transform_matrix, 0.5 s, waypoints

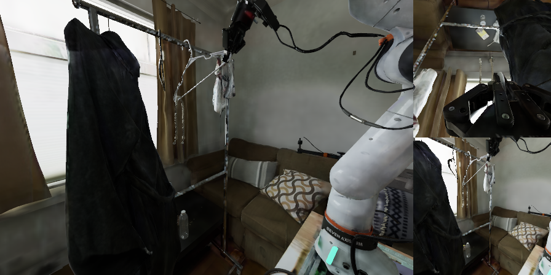R 393 216 1065, 49 9 -87, -18 98 0, 6. Camera -32 646 862, 78 -60 -19, -61 -79 0
matrix: -0.853 -0.179 0.491 0.393 -0.156 0.984 0.089 0.216 -0.499 -0.001 -0.867 1.065; gripper: 0.006

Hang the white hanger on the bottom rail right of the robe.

matrix: -0.810 -0.180 0.559 0.405 -0.149 0.984 0.101 0.218 -0.568 -0.002 -0.823 1.089; gripper: 0.000
